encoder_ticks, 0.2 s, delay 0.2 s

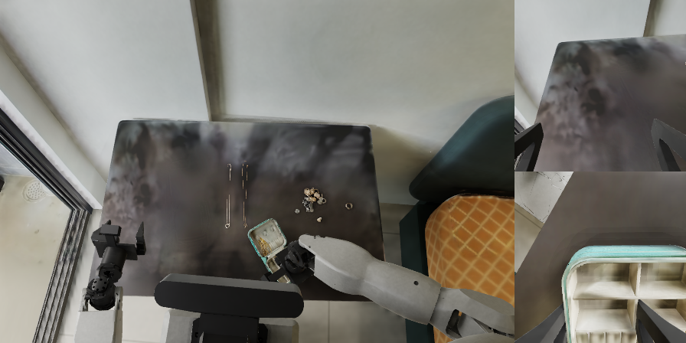R joints -41 -53 81 118 27 -25 71, 344 -123 34, -7 10 -99, 78 62 1, 49. L joints -37 8 16 -129 11 24 7, 412 346 160, 94 2 -34, 1 -100 -4, 89. Camera 63 -33 1276, 44 2 -90, 7 -100 1
1578,1443,2975,3386,2353,1759,2861,49,1631,2140,2233,578,2175,2324,2130,89

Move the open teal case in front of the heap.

1580,1447,2977,3378,2356,1763,2858,38,1631,2140,2233,578,2175,2324,2130,89
